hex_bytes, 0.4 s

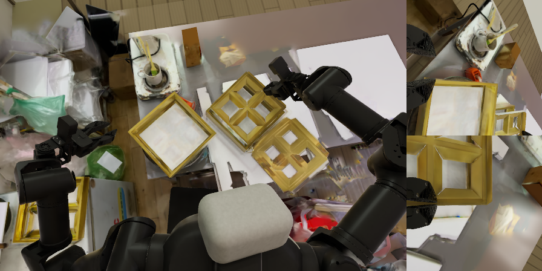R 278 945 440, -26 88 41, 72 -11 69, 2. L -350 847 233, 46 68 56, 78 -1 -63, 35. Camera 1102, 0 97 23, 100 0 0

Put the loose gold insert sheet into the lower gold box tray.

7AE7D98A2800800800FFF8008008008008008009FF
